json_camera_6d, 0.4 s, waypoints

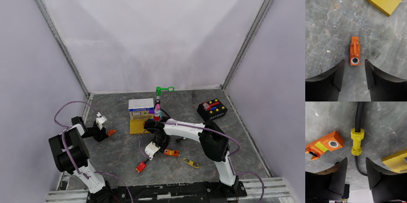R 69 256 901, 1 66 75, -79 -46 40, 42. L -312 210 948, 59 1 81, 67 55 -50, 48. Camera 893, -2 -66 -76
{"right": {"position": [0.069, 0.256, 0.901], "rotation": [-0.609, 0.601, -0.518, -0.793, -0.455, 0.404], "gripper": 0.042}, "left": {"position": [-0.312, 0.210, 0.948], "rotation": [0.448, -0.836, -0.316, 0.673, 0.549, -0.496], "gripper": 0.048}}

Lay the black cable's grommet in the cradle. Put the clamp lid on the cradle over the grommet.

{"right": {"position": [0.070, 0.269, 0.914], "rotation": [-0.649, 0.567, -0.507, -0.759, -0.530, 0.379], "gripper": 0.043}, "left": {"position": [-0.306, 0.217, 0.967], "rotation": [0.468, -0.825, -0.315, 0.674, 0.565, -0.477], "gripper": 0.048}}
